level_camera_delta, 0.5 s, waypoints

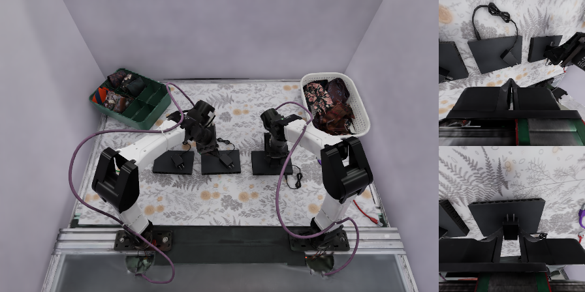R 197 904 485, 4 98 22, 100 -4 -4, 32. L -25 823 469, 40 88 23, 91 -42 0, 0. Camera 950, -2 85 52, 100 2 0

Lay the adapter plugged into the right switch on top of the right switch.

R489498502502496505468 L500500500500500500500
